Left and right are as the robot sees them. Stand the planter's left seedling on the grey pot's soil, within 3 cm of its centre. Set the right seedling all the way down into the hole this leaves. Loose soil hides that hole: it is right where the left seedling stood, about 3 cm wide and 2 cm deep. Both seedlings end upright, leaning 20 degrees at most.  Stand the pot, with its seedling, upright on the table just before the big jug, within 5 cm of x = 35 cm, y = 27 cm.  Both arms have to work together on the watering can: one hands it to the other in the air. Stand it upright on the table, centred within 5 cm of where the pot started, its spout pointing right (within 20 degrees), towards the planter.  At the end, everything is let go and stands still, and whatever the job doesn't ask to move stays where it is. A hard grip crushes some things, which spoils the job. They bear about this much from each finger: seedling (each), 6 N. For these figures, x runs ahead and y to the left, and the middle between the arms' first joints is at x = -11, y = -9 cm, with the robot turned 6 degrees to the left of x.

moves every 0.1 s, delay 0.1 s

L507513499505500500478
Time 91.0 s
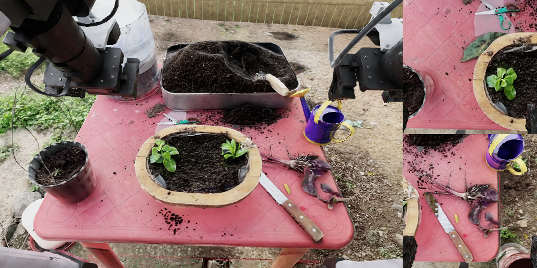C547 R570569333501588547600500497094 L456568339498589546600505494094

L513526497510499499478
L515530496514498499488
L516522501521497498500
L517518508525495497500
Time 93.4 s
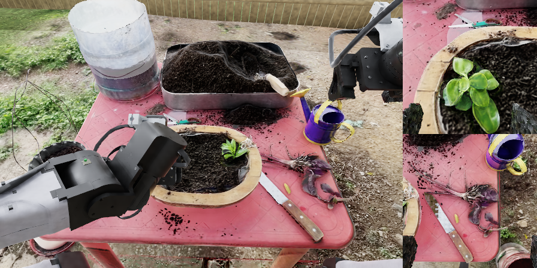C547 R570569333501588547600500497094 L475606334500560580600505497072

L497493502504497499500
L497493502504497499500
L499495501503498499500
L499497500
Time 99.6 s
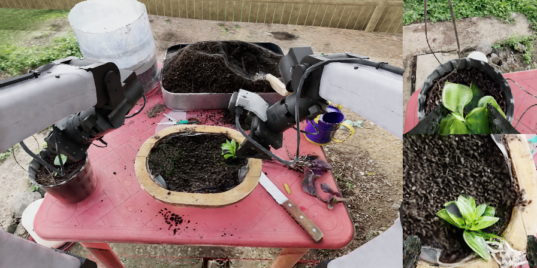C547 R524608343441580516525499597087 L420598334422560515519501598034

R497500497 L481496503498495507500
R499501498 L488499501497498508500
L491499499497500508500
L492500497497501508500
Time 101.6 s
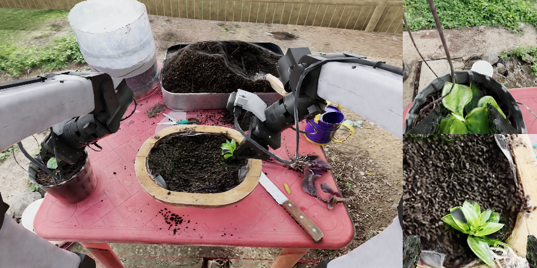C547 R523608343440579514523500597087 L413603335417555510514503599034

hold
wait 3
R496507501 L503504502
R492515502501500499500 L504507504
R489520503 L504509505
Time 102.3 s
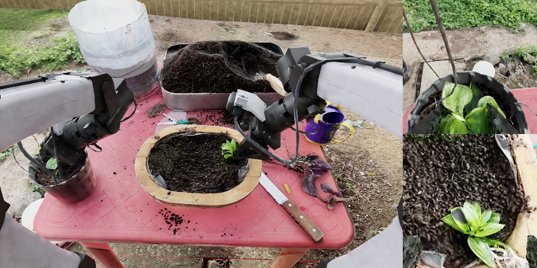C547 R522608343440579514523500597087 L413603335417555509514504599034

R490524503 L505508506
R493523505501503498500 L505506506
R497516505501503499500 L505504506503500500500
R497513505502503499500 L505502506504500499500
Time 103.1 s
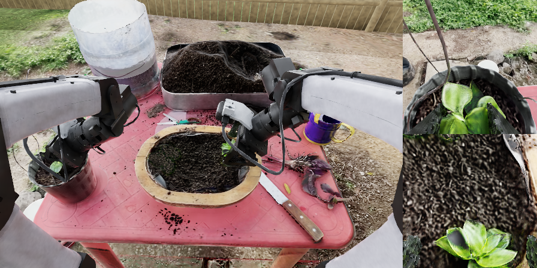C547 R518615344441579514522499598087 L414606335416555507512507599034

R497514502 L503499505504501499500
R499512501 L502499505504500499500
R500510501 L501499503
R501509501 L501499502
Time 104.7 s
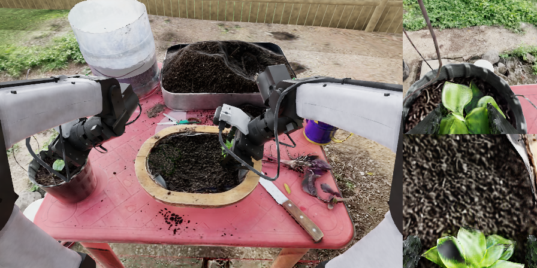C547 R517619344441580516524498597081 L414606336417555509513503599039

R500500499500500499488 L500499500499500500513
hold
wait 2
R500497499 L508494498
R500494499 L516489497
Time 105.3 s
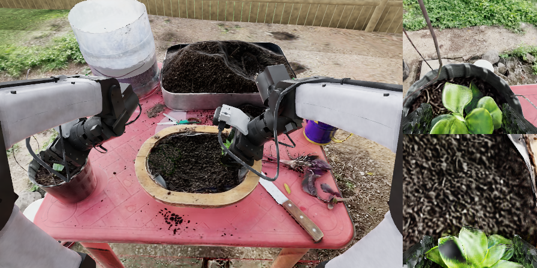C547 R517619344442580516524498597065 L415606336417555509513503599057

R500492499 L522486494
R500490499 L523488490497499500500
R500487500 L520490485495505501500
R500485501 L519490482494511501500
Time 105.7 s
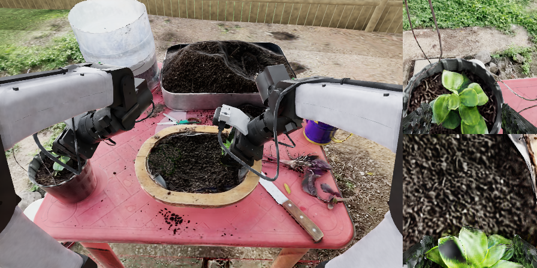C547 R517619344442580515524498597065 L422600337417554515517498599057

R500483501 L515488481494517500500
R499481502 L510487479494521501500
R499481502 L507489480493524502500
R499480502 L509492485493526503500
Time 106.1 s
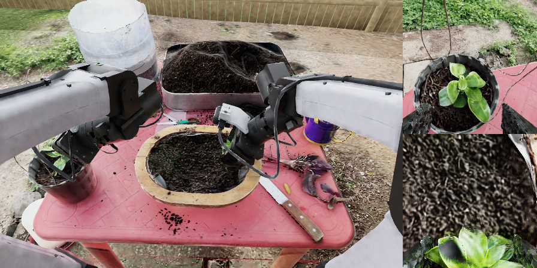C547 R517618344443581514524500597065 L428594332422555529533497594057

R499479502 L511493491494527503500
R499479502 L512492494494528504500
R499478502 L511491497494528504500
R499478502 L511491498495528504500
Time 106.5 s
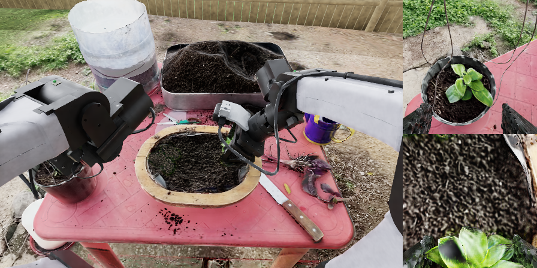C547 R517616344443581514524500597065 L430588327431554549557498582057

R499477502 L510491500495529503500
R499477502 L511490502495530503500
R499477501 L510488505495531503500
R500477501 L509486507495531503500
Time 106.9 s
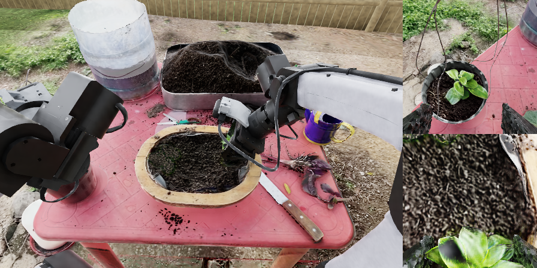C547 R517614344443581514524500597065 L430581324445553565576499565057

R496473500503500502500 L507484510495532503500
R492468501503500502500 L509480513497534502500
R478470500503499502500 L512475517499536501500
R466475499503500502500 L517467519503538500500
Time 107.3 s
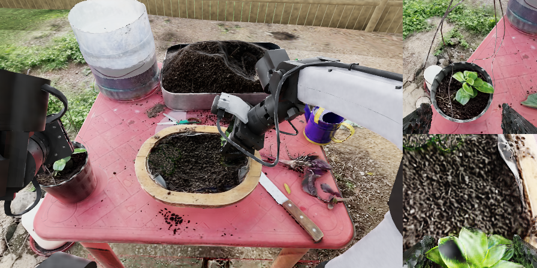C547 R515611345443581514524500597065 L426578321458558569587504549057

R465481498 L520466520506536500500
R464485502502502501500 L522466521508537500500
R461484510504503502500 L520466521508537500500
R462486513505503502500 L516468520508534501500
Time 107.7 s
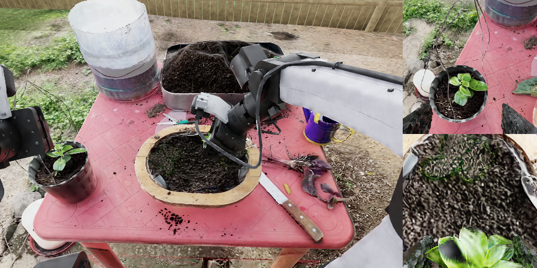C547 R504608341443581510521502598065 L424572321473560575595503531057

R460489513504503502500 L516470519507535501500
R459490513504504503500 L516472517507536501500
R461488513505504503500 L512473514507533501500
R458488513505504503500 L507474516507533500492
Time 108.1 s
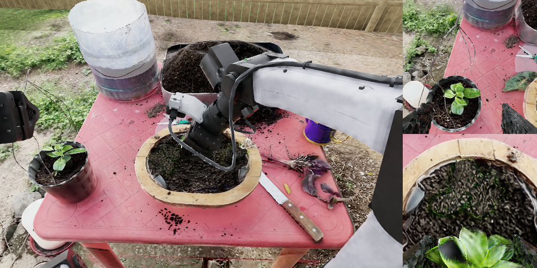C547 R491608340443582510520502598065 L423565324490560579599502511057

R457487514505504503500 L504476518507533500492
R458487515505503504500 L501477518508530500500
R470492514504503504500 L498483519508527500500
R482496513504503504500 L497486518509522500500
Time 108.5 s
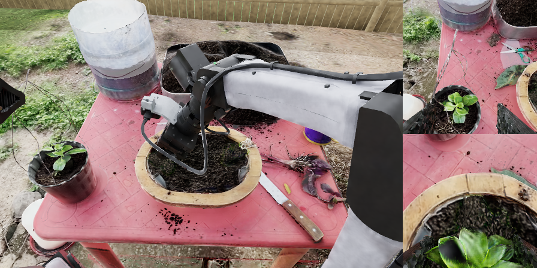C547 R479609340443582510521502598065 L420561329509562578599500489050

R488498513505503503500 L496486517509518500500
R489498512505502503500 L496486515510515500500
R490501510504501502500 L495487514509512500500
R492503509503501502500 L495489513509510499500
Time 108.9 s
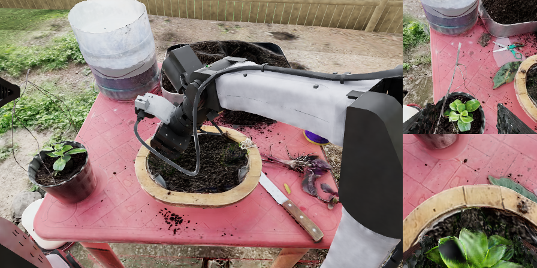C547 R476609342442581513523501597065 L417560333520562576597500475050

R494504508503501502500 L495489512509509499500
R494503507503501502500 L495489511508508498500
R494504506503500502500 L495489512508508498500
R493503506503500502500 L495489512508508498500
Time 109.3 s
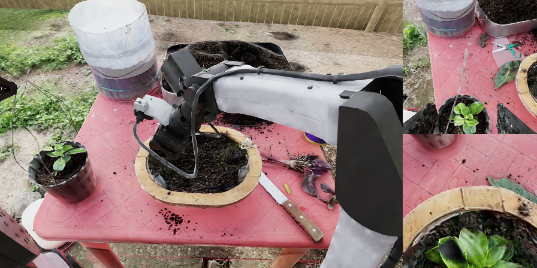C547 R476611342442580513523501597065 L415560335523561576595501470050

R494502506 L497491510508507498500
R495501506 L498491508508505498500
R496500506 L500491506508504497500
R496500506 L500490506508504497500
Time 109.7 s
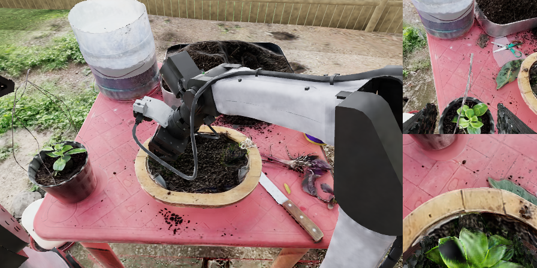C547 R475612342442580514523500597065 L414560336525561575595502468050

R496500506 L500490506508504497500
R497499505 L500490506508504497500
R498499504 L500492506507503497500
R499499502 L501493505506503498500
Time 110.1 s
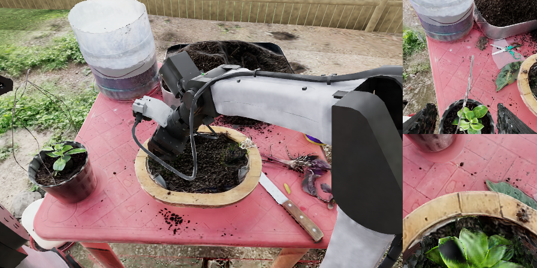C547 R474612343441580515523499597065 L414559336526559576594501466050

L502494504504502498500
L501496503503501499500
L500498502
hold
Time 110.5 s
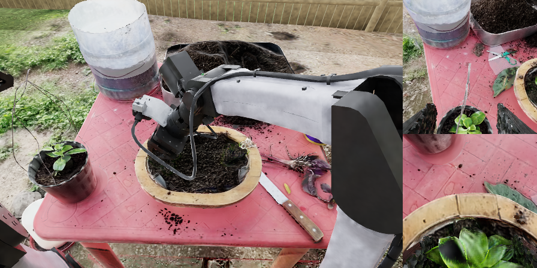C547 R474612344441579515523498597065 L415557337530556578593500464050

L498500501
L498500501
hold
hold
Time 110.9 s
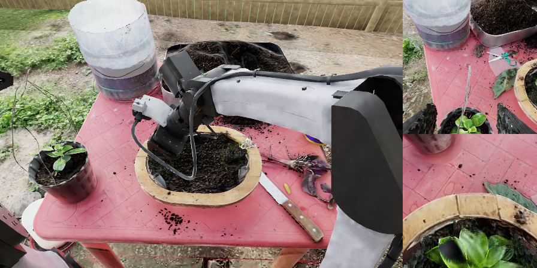C547 R474612344441579515523498597065 L414557337529555578593501464050

hold
hold
hold
R499502499 L503507505499500500500
R498505497 L506512512
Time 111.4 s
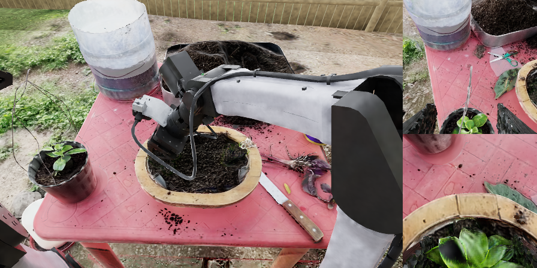C547 R474612344441579515523498597065 L414557338529555579593502464050

R498509497 L508518517499501500500
R499511498 L509518518
R499509500 L504512513
R499507502 L502510511499499503500
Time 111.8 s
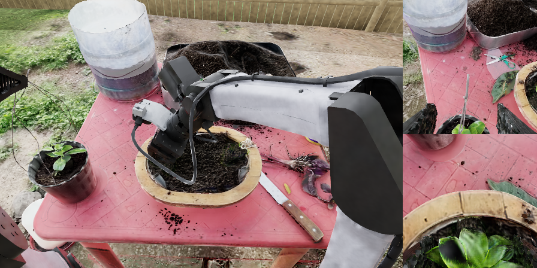C547 R474614343441580515523499597065 L417561342532554578593499462050

R499506501 L502509510499499503500
R499506501 L504511509499500503500
R499506501 L503511508499500503500
R499505501 L502509506499499503500
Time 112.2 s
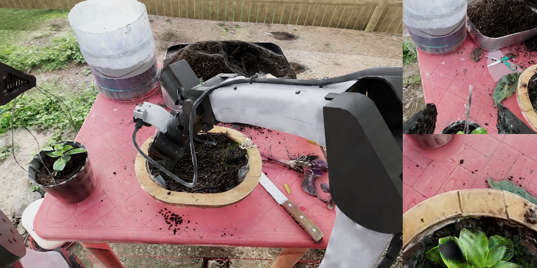C547 R474616343441579515523499597065 L418564346533554578592499462050

R499507500 L502506504499499503500
R500509500 L502505502499499503500
R500509500 L502504500499499503500
R499507501 L502504499498499503500
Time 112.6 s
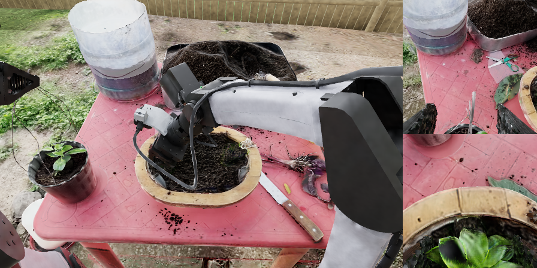C547 R474618343441579515523499597065 L418564347533553578592500462050

R499503501 L502505499498499503500
R499502501 L502505499498499503500
L501504499
L500502499
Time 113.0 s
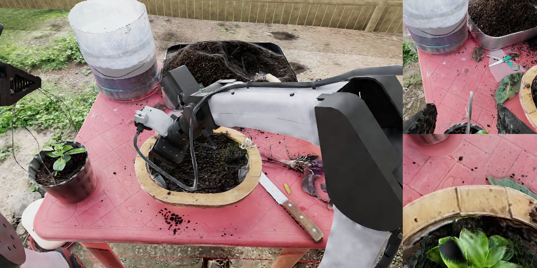C547 R474619343441579515523498597065 L418565347531555578593501462050

hold
hold
hold
hold
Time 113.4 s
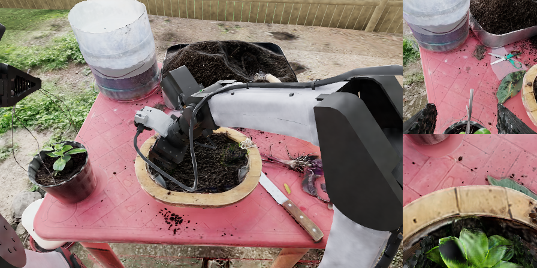C547 R474619343441579516523498597065 L418566347530556577593502463050

hold
hold
R500500499500500500522 L501500500500501500460
R500500499500500500522 L501500500500501500460
R500500499500500500512 L501500500500501500469
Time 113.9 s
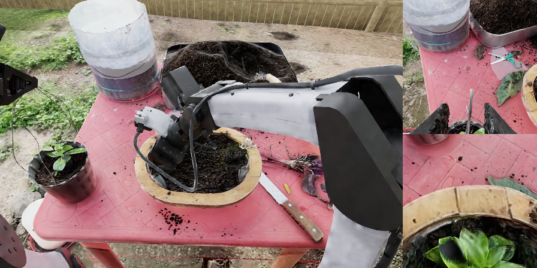C547 R474619343441579515523498597080 L418566347530556577593502463020

L500500500500500500489
hold
hold
hold
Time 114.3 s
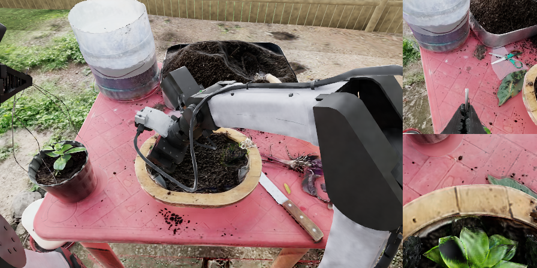C547 R474619343441579515523499597086 L418566347530556577593502463002

R507486498 L501489500
R515473496 L501478500
R524461496501502500500 L501467503
R531448496502504500500 L503457506
R537449504505512501500 L506455515505503499498
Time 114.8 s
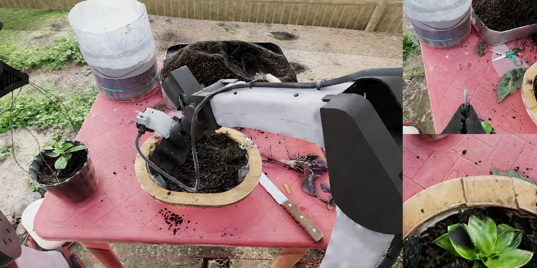C547 R476617341443581514524500597086 L417563347529559575593500464002

R541458511506518500500 L507458522506503500498
R543473514506524499500 L508466534506504500498
R546487513504527498500 L508472542505503499498
R535491511503521498500 L505477533506501499498
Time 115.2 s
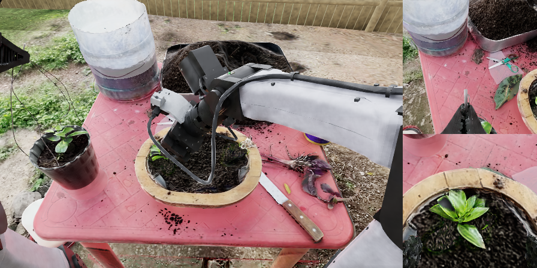C547 R486607342445579527538496592086 L419557354532560573592499461002

R529486515505520500500 L502478535507500500498
R527482517507520501500 L501476540509500502498
R530482517508521501500 L501474548511501503498
R532480518508522501500 L501474554512502503498
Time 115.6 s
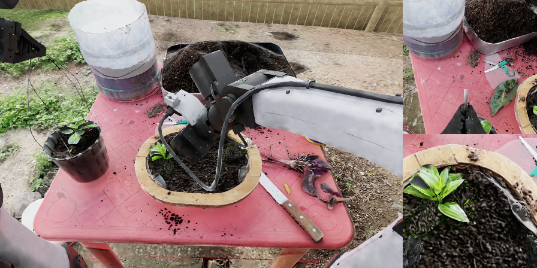C547 R494609343453581535554494584086 L422558363535563569591494459002

R532479519509522501500 L501473555513502503498
R532480518508522501500 L501471554513501503498
R537480519509524500500 L502471553513501503498
R540480520509527500500 L503471553513501502498
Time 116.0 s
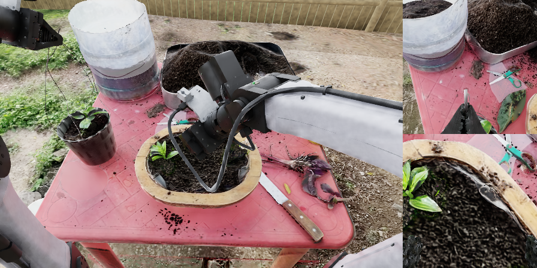C547 R501607346462580546568491573086 L424560378537563568590495456002

R533481517509522500500 L501471539512501502498
R535480517509523500500 L501475534512501501498
R538480518509526500500 L501479530512500501498
R545479520510529500500 L502481527512500501498
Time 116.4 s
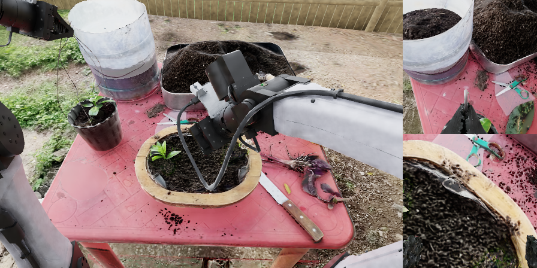C547 R509606349474579555581487557086 L425561389537563568589496455002

R548479520511531500500 L502482525512501502498
R549479519511532499500 L500478520513501502498
R549478519511532499500 L498476517513500502498
R549478519511533499500 L497474514513500502498
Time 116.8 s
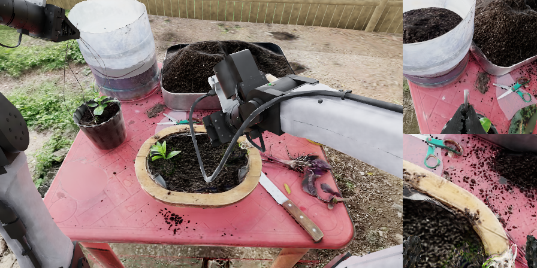C547 R519605353491576564593483534086 L426564392538563568589495455002

R551478519511533499500 L498475513512500501498
R550478518510533498500 L499476512511501501498
R550479518510533498500 L499476511511501501498
R549479518509533497500 L499477511511501501498
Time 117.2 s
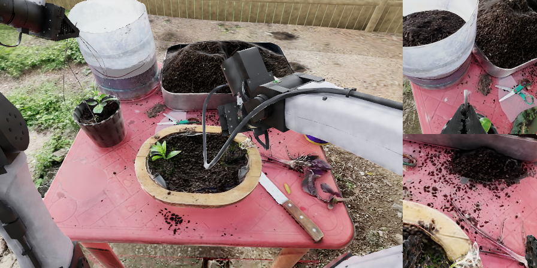C547 R530603357511572569598481505086 L425563393537563569589496455002

R550482516508533497500 L500477510511501501498
R552484515507533496500 L500479508509501501498
R553486514507533496500 L501483505507502501498
R554488513507533496469 L502488503505502500498
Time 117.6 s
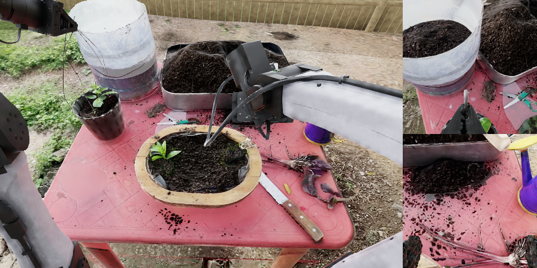C547 R541602362531568567595481476086 L424559395536559573590500456002

R555490512507533495469 L502496501
R556493511507532495484 L502502500
R557496511507532495500 L501504499
R556499510506530495500 L500504499
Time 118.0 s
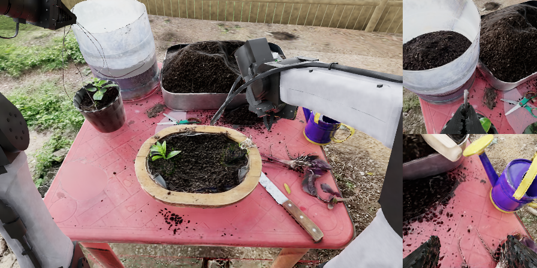C547 R553603367550564558584481449056 L425556396537555575589502455002

R551499508505528495500 L500505499
R544497506505524495500 L500505499
R532493502504517495500 L500504499
R529492500503514495500 L500504499
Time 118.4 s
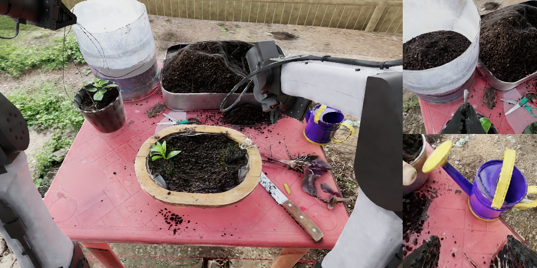C547 R564607371563562547569483430056 L425557396537556574589501455002

R528492500502513495500 L500502499
R528493501502513494500
R527494500501512494500
R524493499500511494500
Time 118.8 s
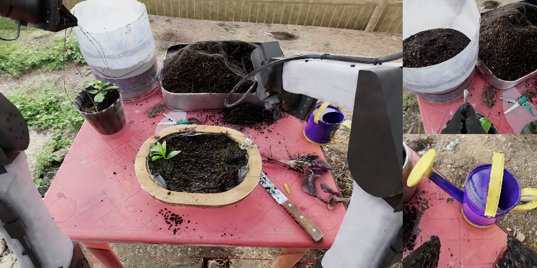C547 R569609373567561543563485423056 L425558396537556574589501455002

R523491499500510495500
R523491499500510495500
R523492498500510495500
R522493497499509494500
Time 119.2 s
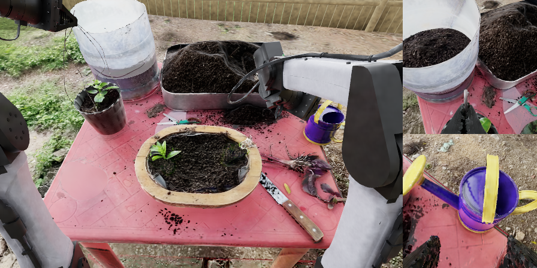C547 R571610374569560540558486420056 L425558396537556574589501455002

R519492496499507494500
R516490495498506494500
R515489495499505495500
R514489495498505495500
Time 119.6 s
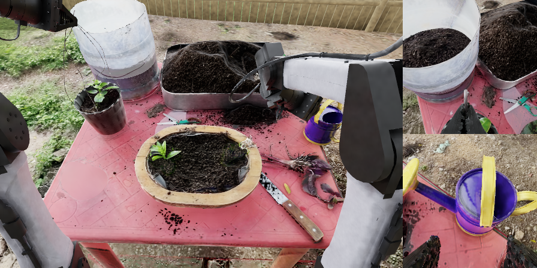C547 R573610374571560538555486418056 L425558396537556574589501455002

R514490495498505495500
R512491496499504495500
R508496496499502496500
R504499497
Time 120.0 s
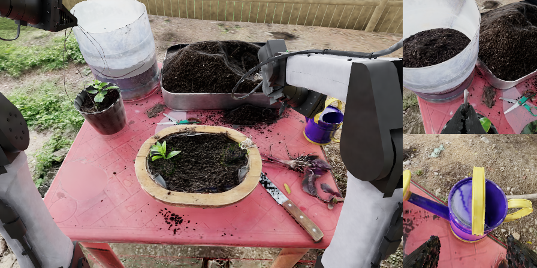C547 R576608374574557535552485416056 L425558396537556574589501455002

R501500498
hold
hold
hold
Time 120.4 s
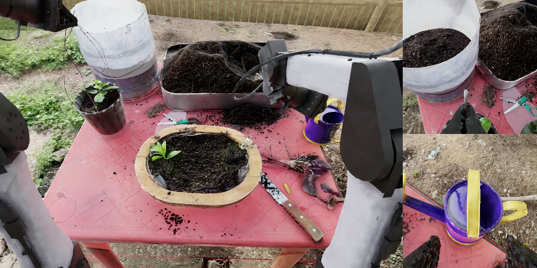C547 R576607373575556534551483416056 L425558396537556574589501455002

R507506503499500501500 L499502502
R514510506 L498505504
R520515510 L497508506
R519518514500500501500 L496509507
R510516513 L496506507
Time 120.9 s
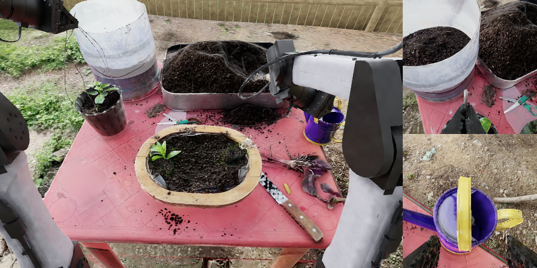C547 R582609374577556531548482414056 L425559396537557573589500455002

R506515513500497502500 L496505507
R505512513501497503500 L496505508
R506513513502497503500 L496507508
R505513512501497503500 L496507507
